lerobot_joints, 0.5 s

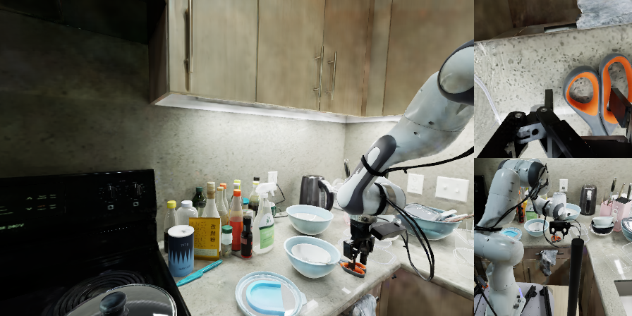R joints -22 35 -2 -115 5 151 -25, 551 -242 16, 0 0 -100, 2 100 0, 61. Camera 135 470 459, 88 -46 -10, -46 -89 2
{"j1.pos": -21.6, "j2.pos": 34.5, "j3.pos": -1.8, "j4.pos": -114.9, "j5.pos": 4.6, "j6.pos": 150.6, "j7.pos": -24.7, "grip.pos": 69}

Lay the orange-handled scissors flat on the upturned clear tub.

{"j1.pos": -21.6, "j2.pos": 34.3, "j3.pos": -1.8, "j4.pos": -115.3, "j5.pos": 4.6, "j6.pos": 150.6, "j7.pos": -24.7, "grip.pos": 64}
